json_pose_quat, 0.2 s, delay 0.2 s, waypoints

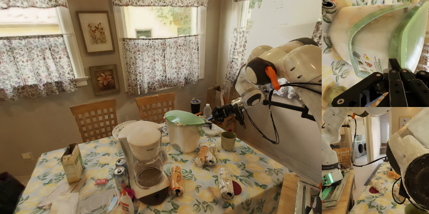R 571 -346 202, 68 60 -42, 27 33 90, 0. Camera 156 550 687, 64 -67 -37, -74 -67 -7
{"arm": {"position": [0.571, -0.346, 0.202], "rotation": [0.236, 0.319, 0.781, 0.483], "gripper": 0.000}}

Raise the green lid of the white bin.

{"arm": {"position": [0.601, -0.362, 0.176], "rotation": [0.179, 0.271, 0.783, 0.530]}}
